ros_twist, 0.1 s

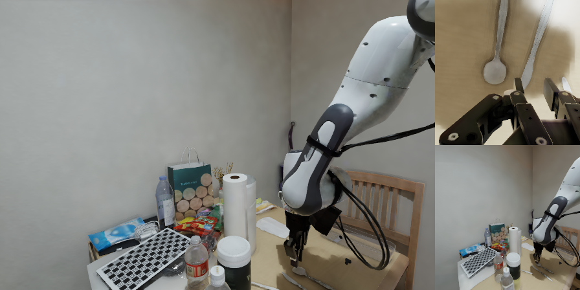R 520 -64 79, 1 0 -100, -20 98 -1, 30. Camera 175 471 539, 80 -58 -15, -59 -80 -4

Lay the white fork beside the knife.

twist: {linear: {x: 0.076, y: 0.110, z: 0.004}, angular: {x: 0.00, y: 0.00, z: 0.45}}
gripper: {position: 0.030}
